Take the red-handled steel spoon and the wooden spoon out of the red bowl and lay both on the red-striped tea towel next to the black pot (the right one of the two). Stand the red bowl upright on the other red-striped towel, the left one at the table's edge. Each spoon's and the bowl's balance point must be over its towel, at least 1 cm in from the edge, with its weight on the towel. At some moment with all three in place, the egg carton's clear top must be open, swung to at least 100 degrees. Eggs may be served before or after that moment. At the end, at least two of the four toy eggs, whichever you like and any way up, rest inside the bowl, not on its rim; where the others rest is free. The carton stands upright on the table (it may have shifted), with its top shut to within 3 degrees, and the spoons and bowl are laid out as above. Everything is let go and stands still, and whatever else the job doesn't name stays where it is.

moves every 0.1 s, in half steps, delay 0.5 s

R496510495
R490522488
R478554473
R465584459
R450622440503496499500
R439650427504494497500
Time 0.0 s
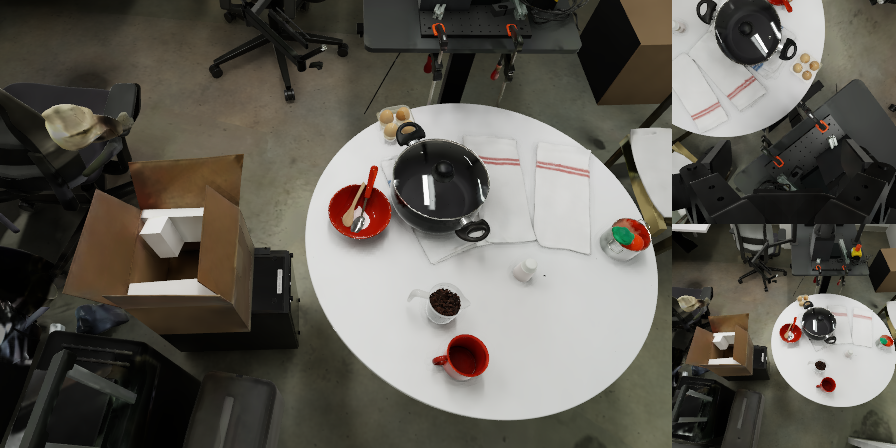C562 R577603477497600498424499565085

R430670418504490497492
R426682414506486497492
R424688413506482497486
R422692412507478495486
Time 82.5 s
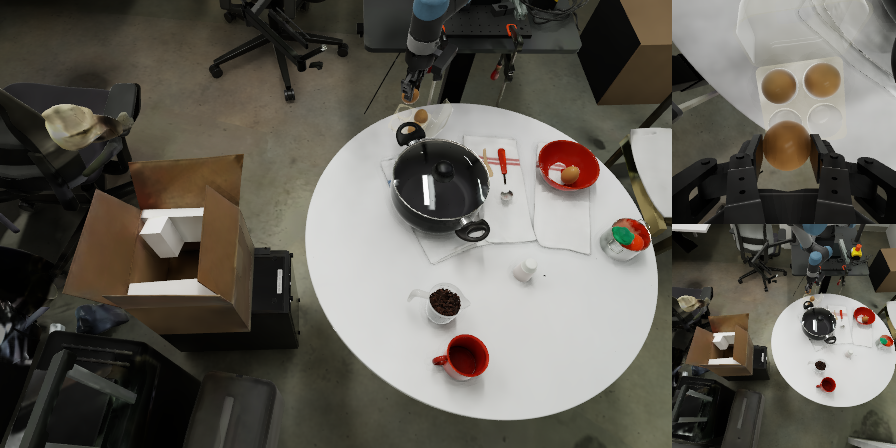C562 R555747487500600500445500416037

R508480489
R523448469499500497490
R536422453
R569402428494498490490
R599390410491498486490
R634402399486496479490
R660416392484494474490
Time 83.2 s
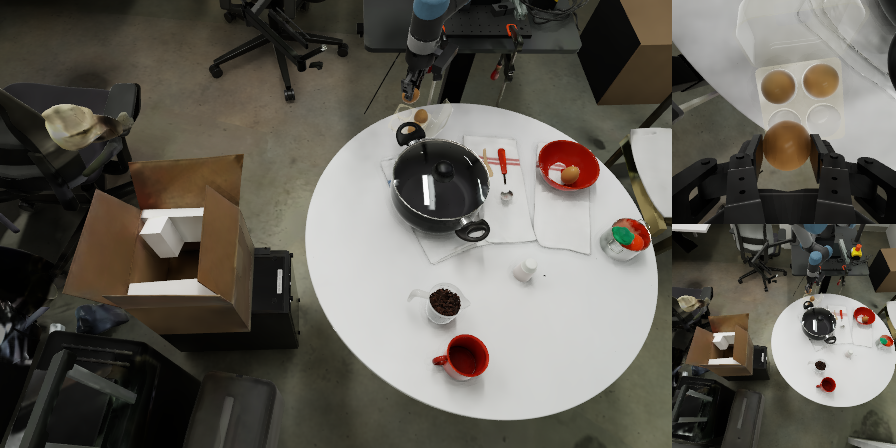C562 R555746487500600500445500416037

R680440393482492470490
R693458394481492467490
R701478396481492467490
R704492399481492467490
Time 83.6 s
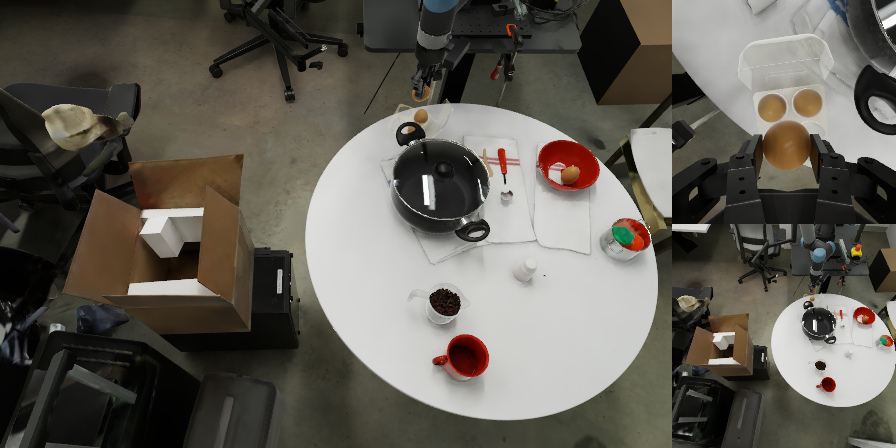C562 R563734477504600498446500416037

R708510404481492467490
R710522409481492467490
R711538416484492469490
R710548423485492472490
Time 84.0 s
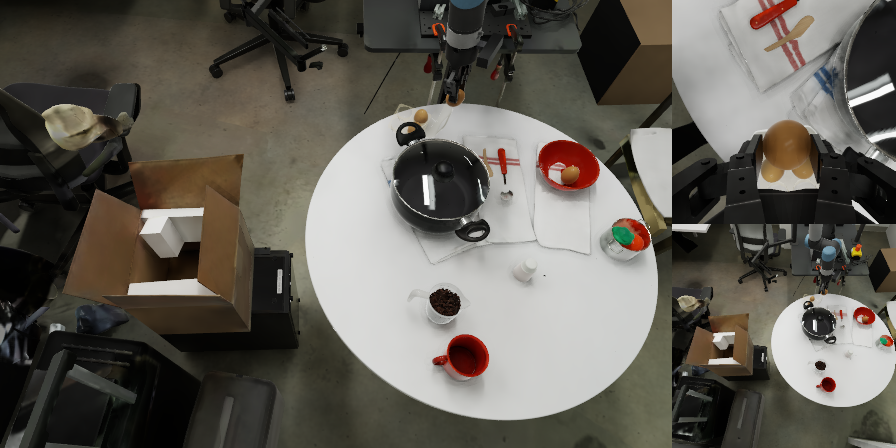C562 R582727466515599491448500415037

R708564431488494476490
R706578439488494480490
R693596454492496485490
R682610467494496490490
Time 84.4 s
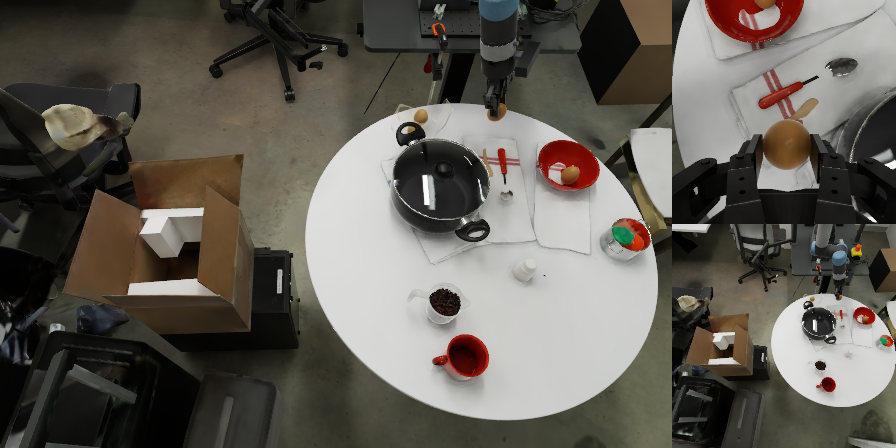C562 R609728453530594483451500413037

R650614486497498494490
R619616497
R583608505
R555598506
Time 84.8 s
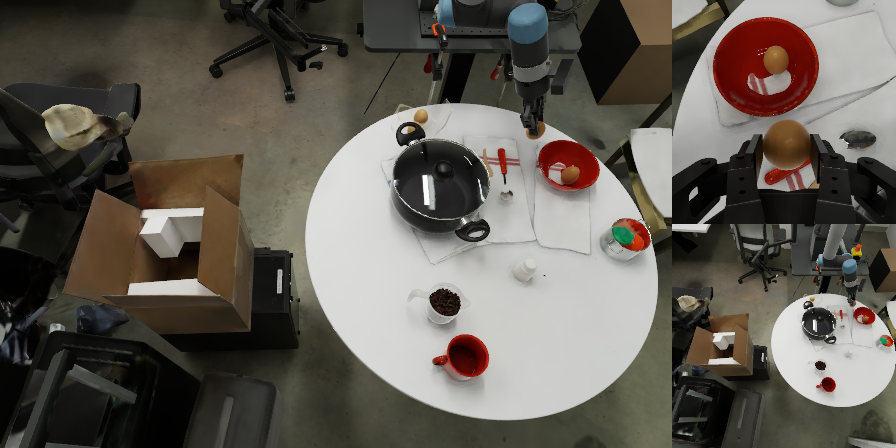C562 R631734445538590480453500412036

R535590507
R521582504
R512572504
R507562504
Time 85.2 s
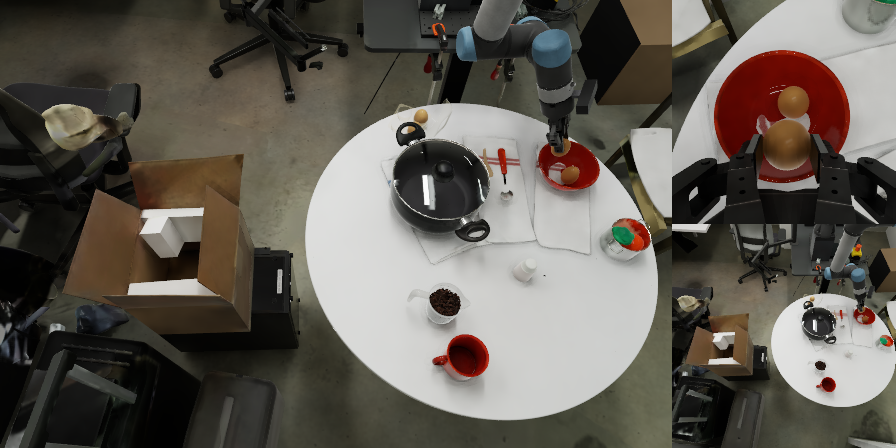C562 R649747442541589478454500411036

R503544504
R503530504
R501518503500500500516
R501512503500500500516
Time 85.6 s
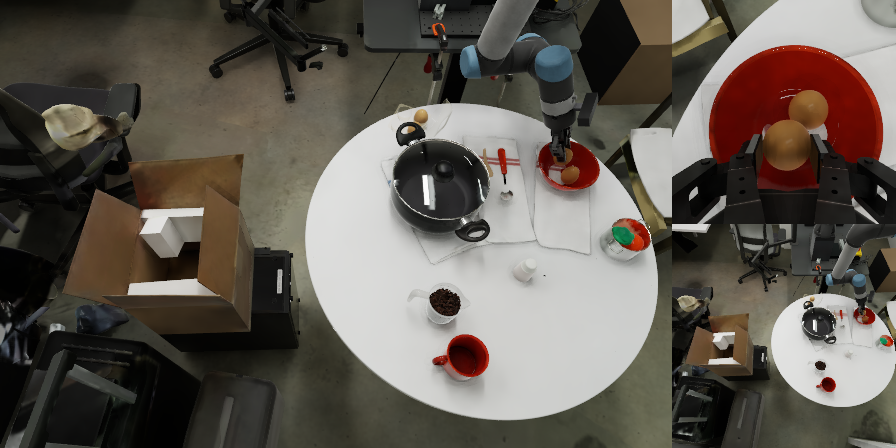C562 R655757442541588478454500411036

R501508503500500500516
R502506501500500500516
R502506501500500500511
R502504501
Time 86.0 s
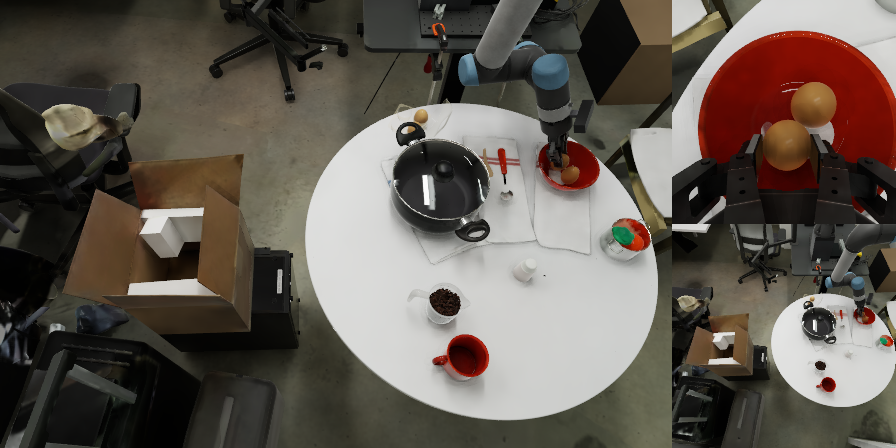C562 R655763442541588478454500411036

hold
hold
hold
hold
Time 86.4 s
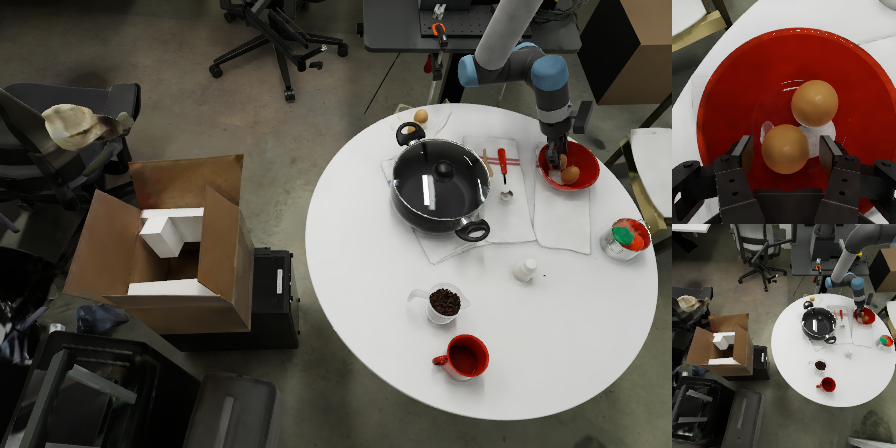C562 R655764443541588478454500411052

hold
hold
hold
hold
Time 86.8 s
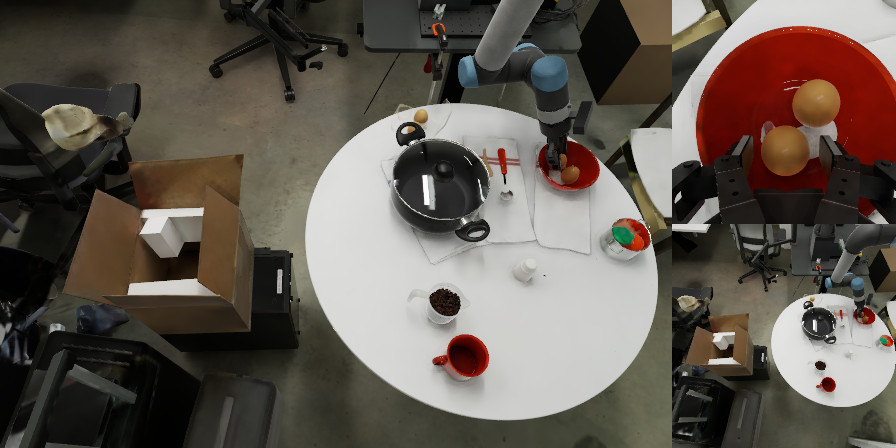C562 R655764443541588478454500411052

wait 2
R500486500
R500474500
R493442501
R487412504
R449392516506498510500
R412380531510498519500
R370392545516496531500
R340406556521496542500
R320426564523496546500
R308440569524496549500
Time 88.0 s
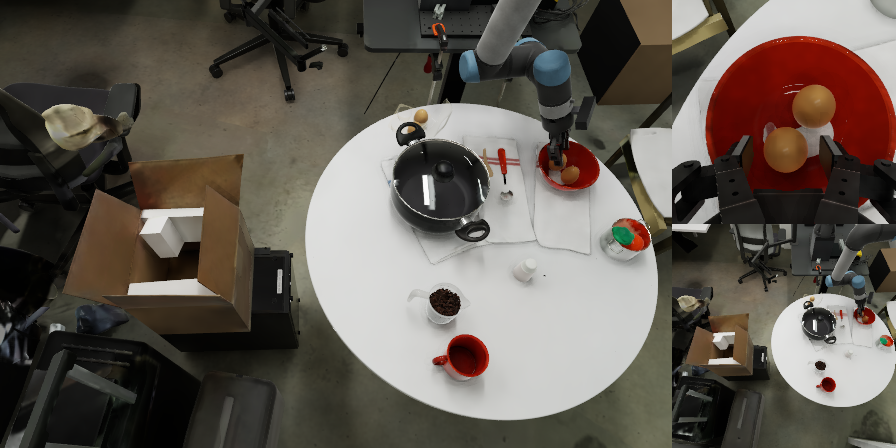C562 R655759443541589478454500411052

R303450571523496546500
R299458573522496543500
R299460573519496537500
R299462573516496531500
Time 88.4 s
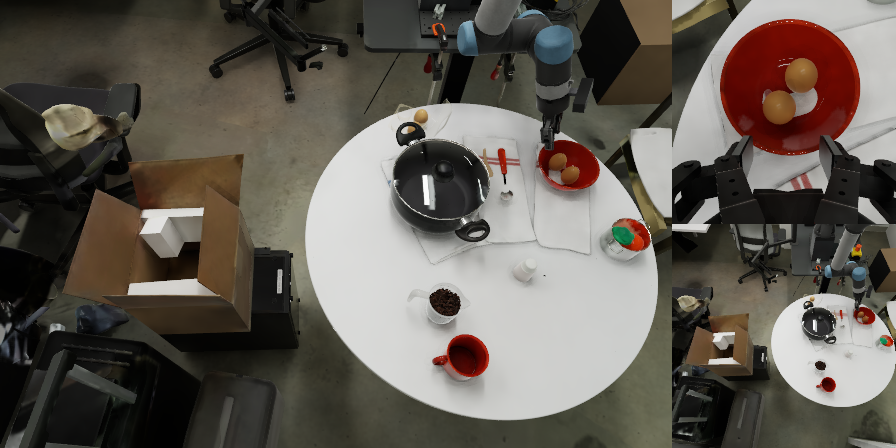C562 R639745448529595485455500411052

R310464570511498522500
R320464564508498515500
R344468556504500509500
R367470548
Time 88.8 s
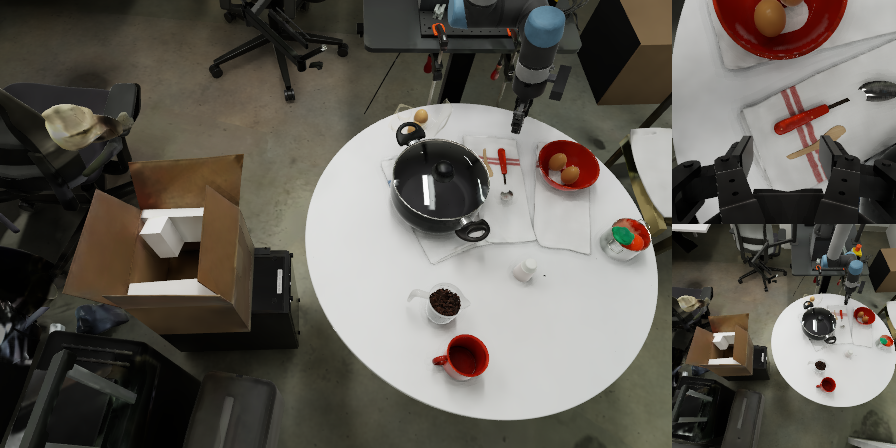C562 R615739457510599495456500410052

R400476536
R425480526
R451486515
R471490508
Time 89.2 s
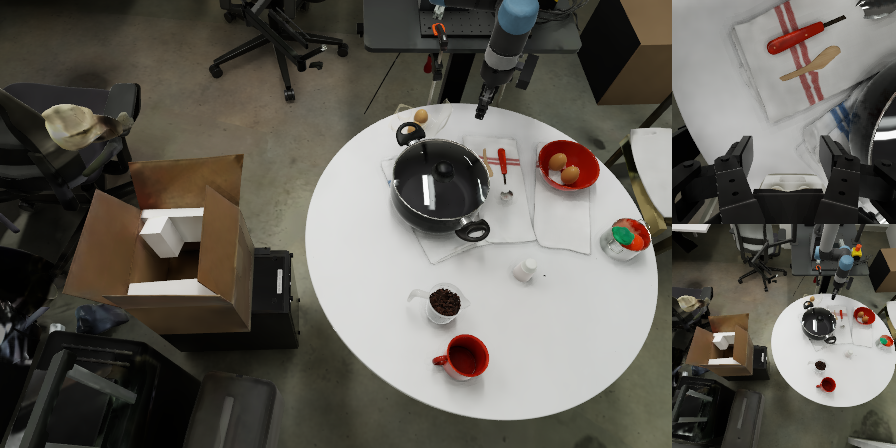C562 R595736464502600499457500410052

R485494503
R493496501
R496496500
R496498498
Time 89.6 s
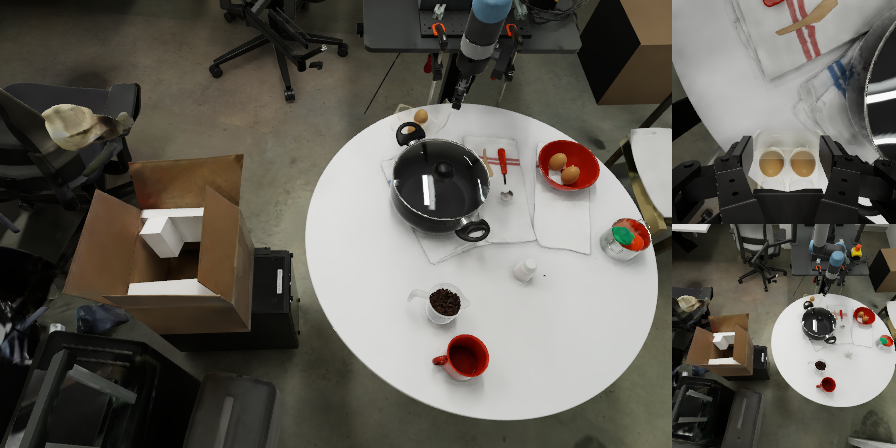C562 R581733469500600500457500410052

hold
hold
hold
hold
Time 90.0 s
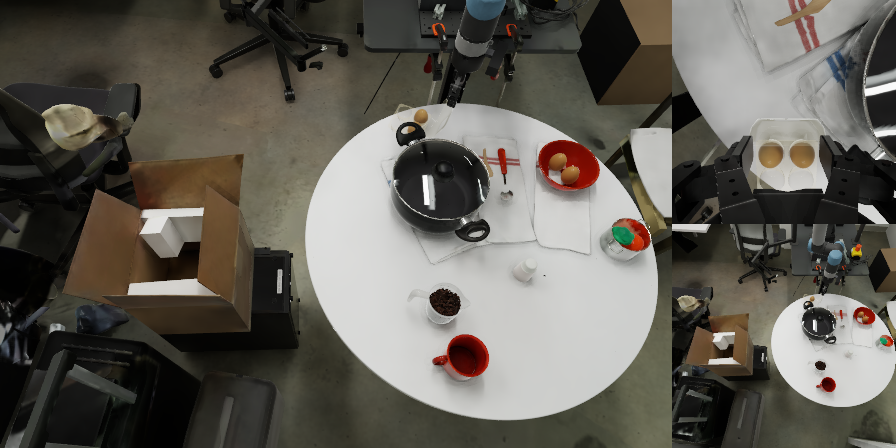C562 R579732470500600500457500410052

hold
R511504497
R521508491
R540522480500500500477
R557534473500500500477
R555556477503500499468
R545572483503500499468
R530586491503500499474
R518596496502500501482
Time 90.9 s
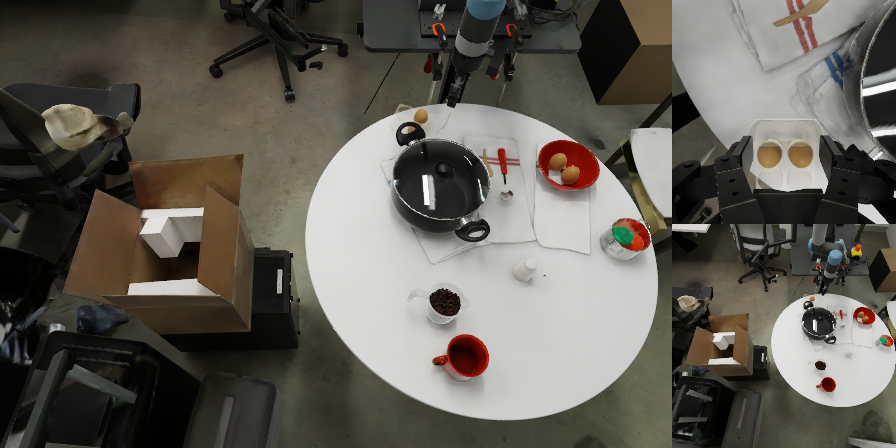C562 R579732469500600499457499410052

R512600499500500500482
R508600502500500500484
R505586503500500500488
R504570505501498498489
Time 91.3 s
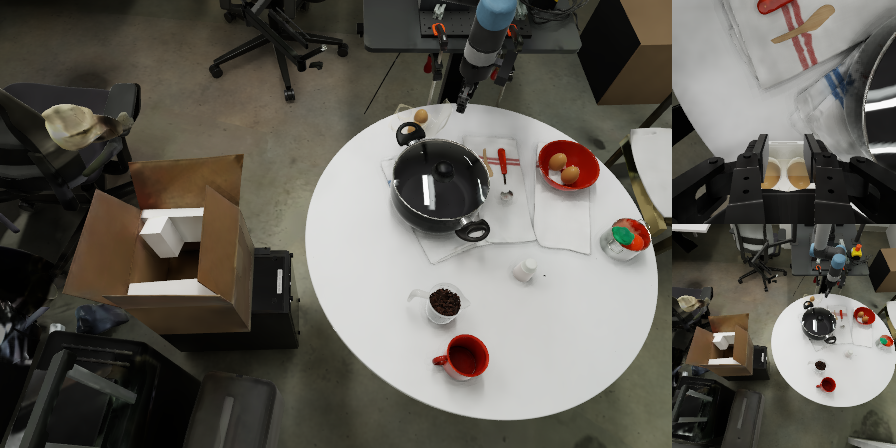C562 R585737466500600500457500410025

R503548504
R503532504
R497510505
R491494509
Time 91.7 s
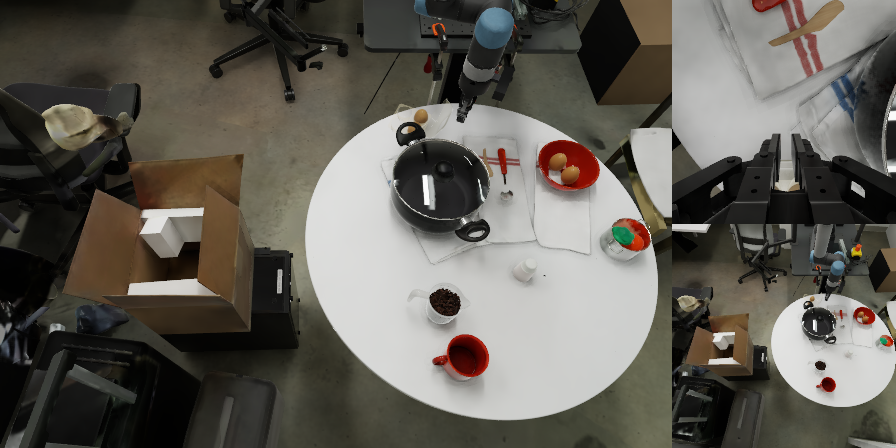C562 R586750465500600499457499410003

R482478513
R476468517
R467462519
R463458519
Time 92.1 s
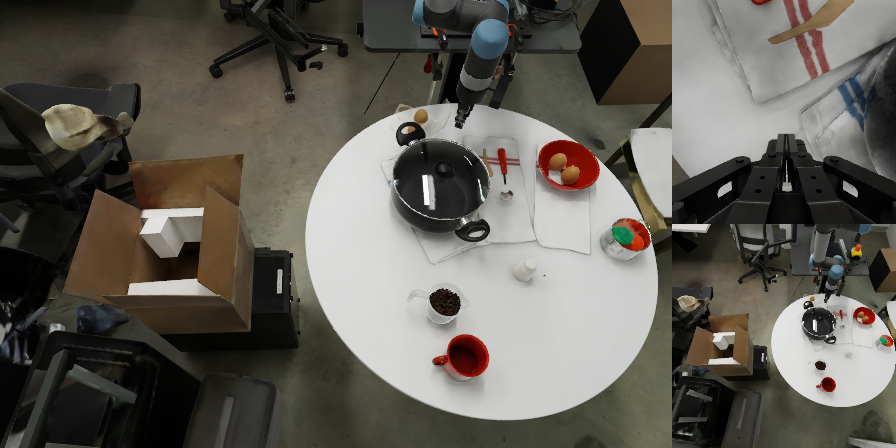C562 R586754465500600500458500409001

R459458522
R457460522
R442462528
R430466535
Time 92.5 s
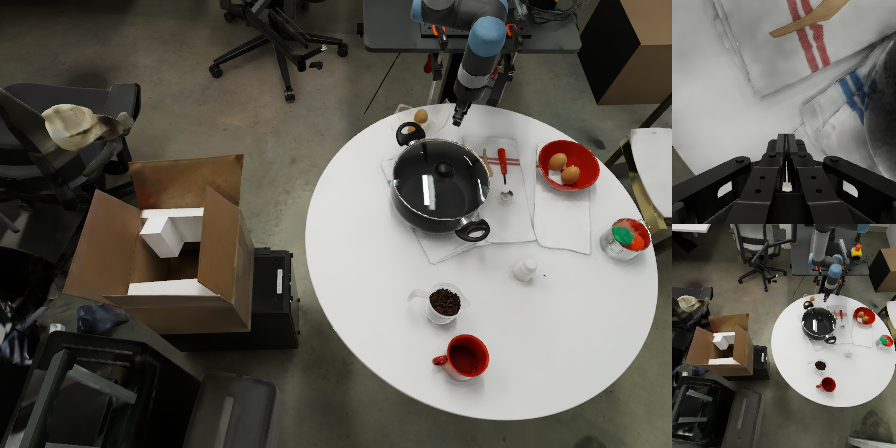C562 R584752466500600500458500409001

R418476541
R409486545
R405502547
R405516547
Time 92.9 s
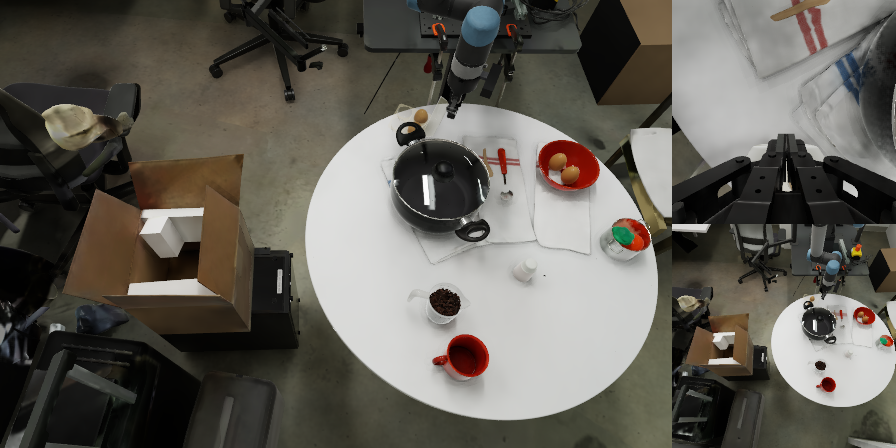C562 R579747469500600500458500409001

R411536548
R417550547
R431556541
R445558532
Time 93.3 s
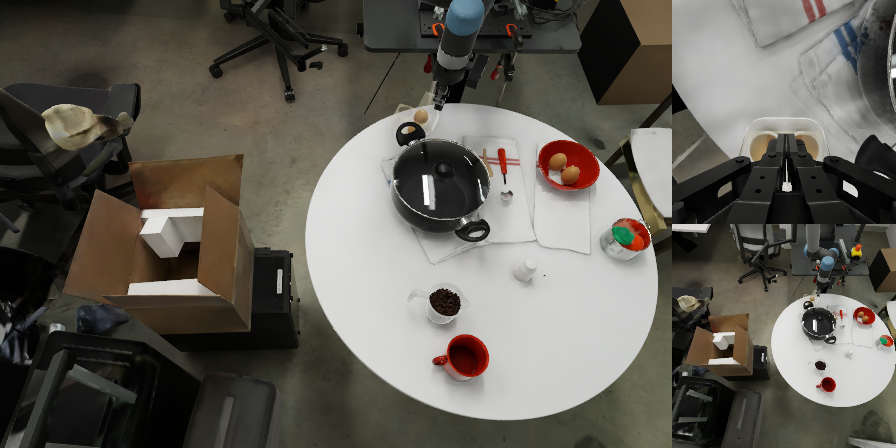C562 R570744473500600500458500409001

R460552524
R470548518
R479542514
R485538512
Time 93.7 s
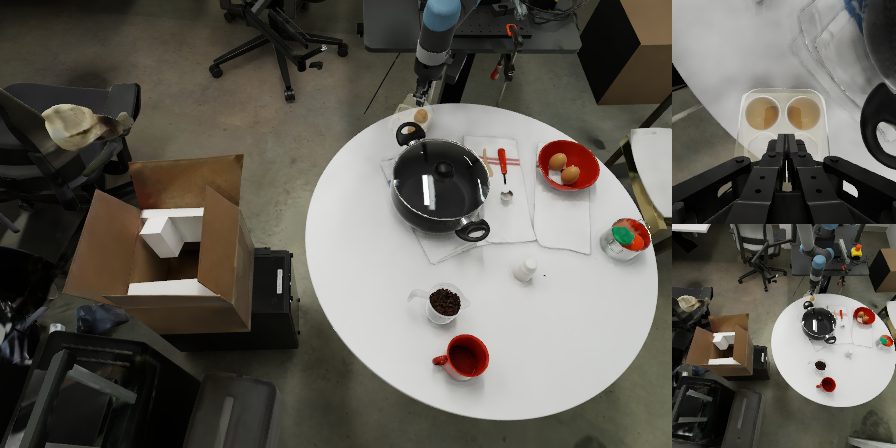C562 R557748479500600500458500409001

R491528509
R495520506
R498514504
R501510503
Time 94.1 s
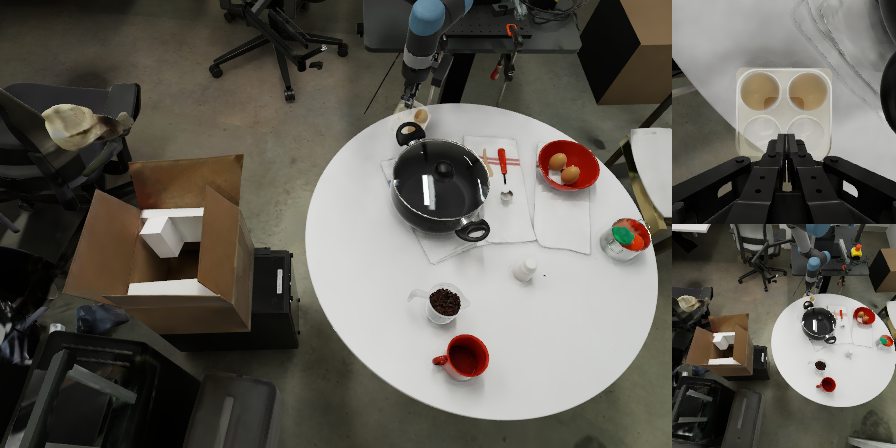C562 R552754482500600500458500409001

R502508501
R504506502
R502504501
hold
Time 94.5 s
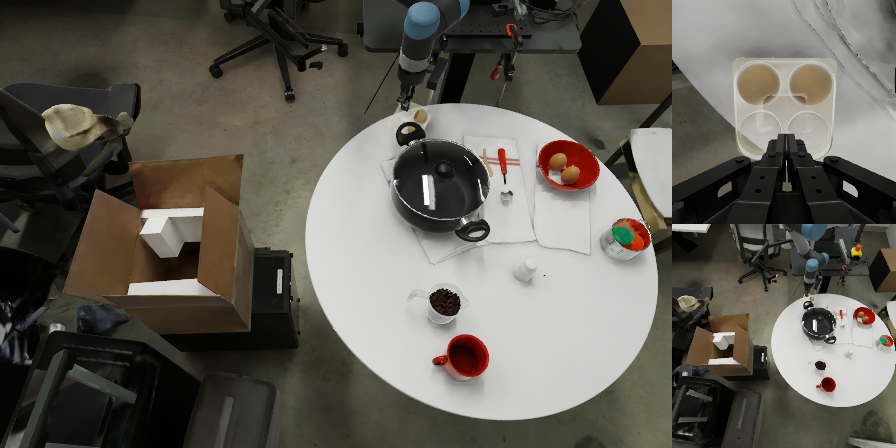C562 R551756482500600500458500409001

hold
hold
hold
R502488501
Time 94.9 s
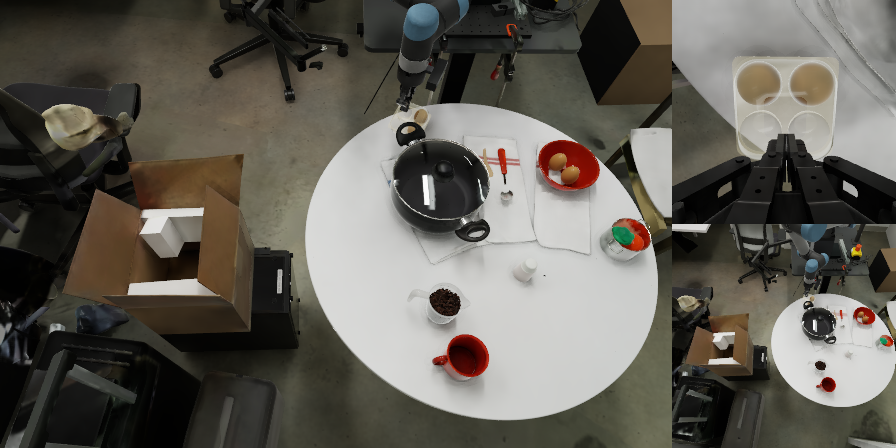C562 R551757482500600500458500409001

R502476501
R495442504500500500514
R487412507500500500514
R473384513500500500540
R460366520500500500540
R456368520500500500540
R457378522500500500540
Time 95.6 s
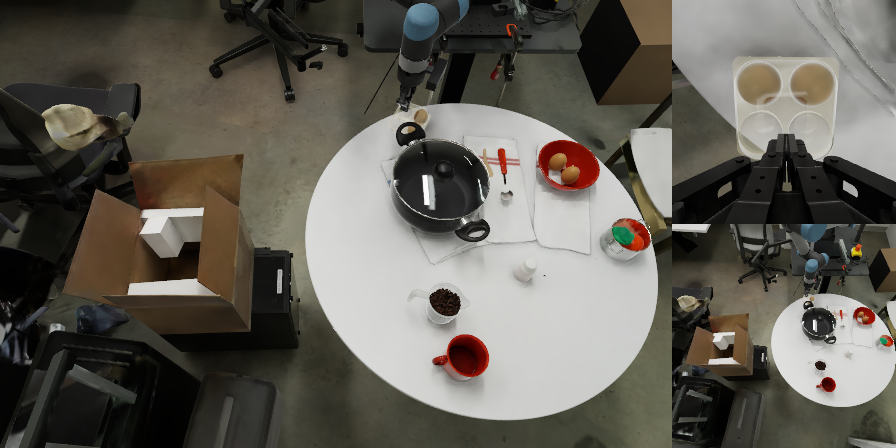C562 R551756483500600500458500409001

R466402518500500500540
R474426516499500502540
R484450510499500502531
R490470506500500500528
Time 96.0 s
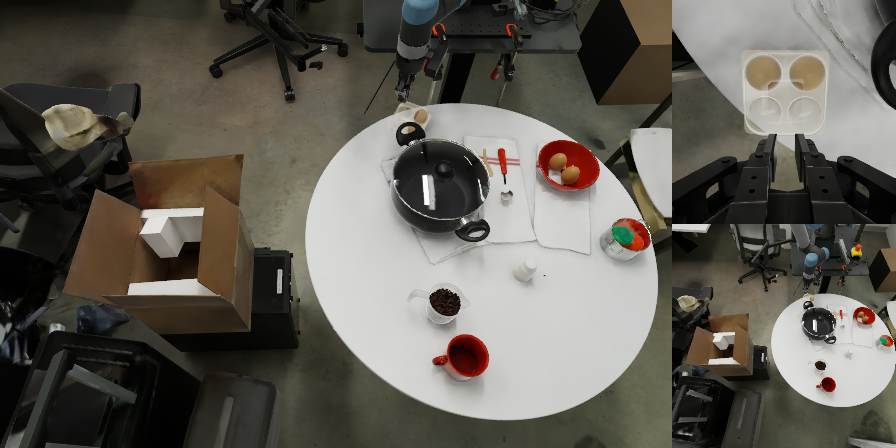C562 R547743484500600500458500409031

R495482504500500500515
R498488504
R499492502
R500494500
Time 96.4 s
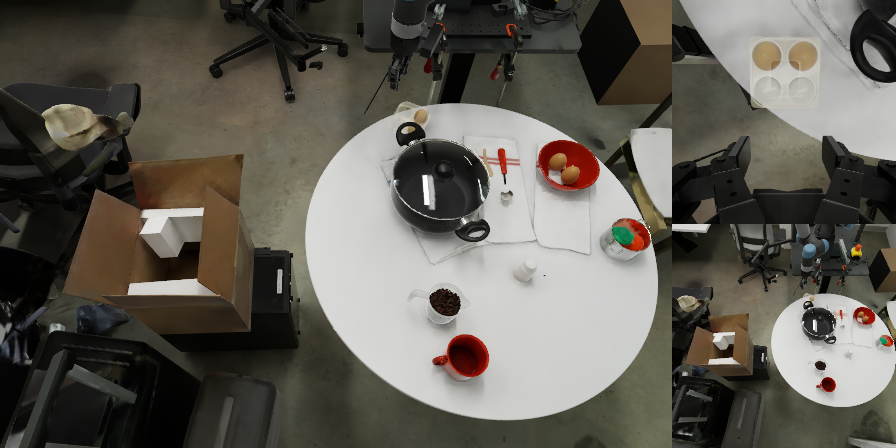C562 R543732486500600500458500409070

R500494500
R500496500
hold
hold
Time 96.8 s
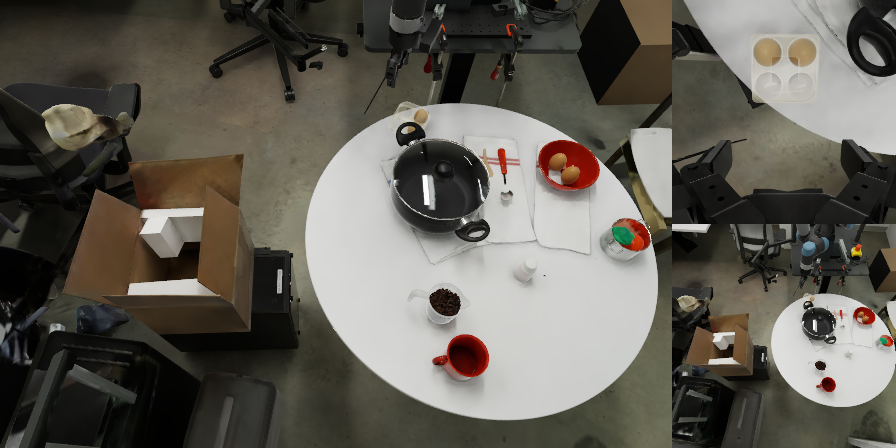C562 R542730486500600500458500409084

hold
hold
hold
hold
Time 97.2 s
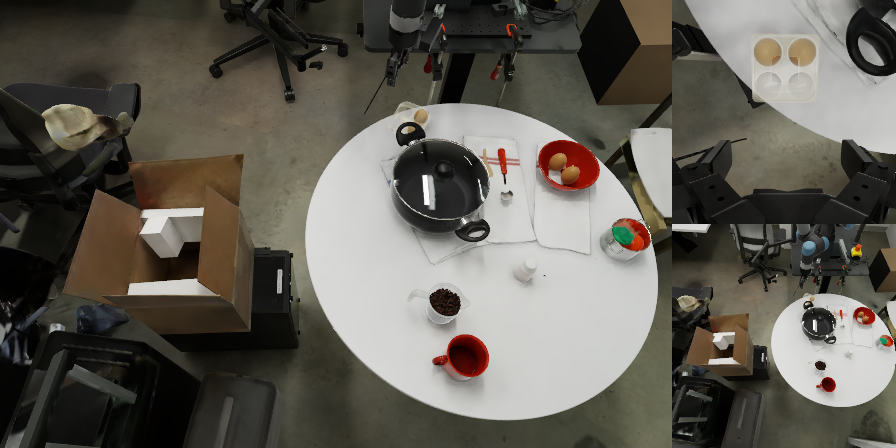C562 R542730486500600500458500409084

hold
hold
hold
hold
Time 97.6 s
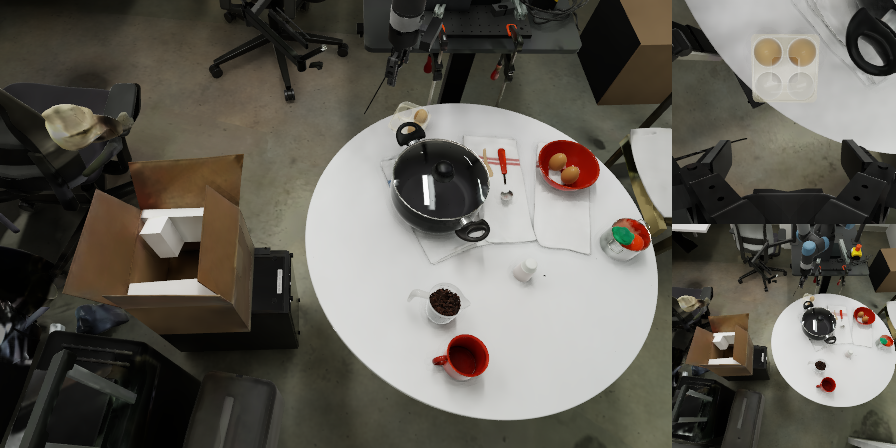C562 R542730486500600500458500409084

hold
hold
hold
hold
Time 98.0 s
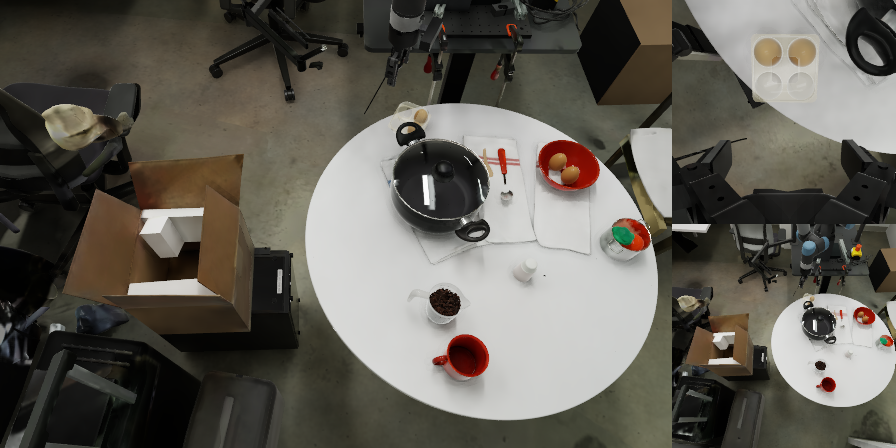C562 R542730486500600500458500409084

hold
hold
hold
hold
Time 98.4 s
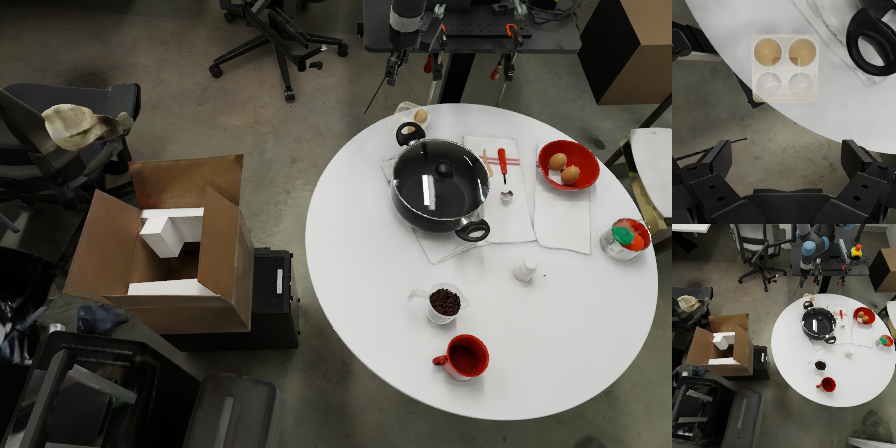C562 R542730487500600500458500409084

done
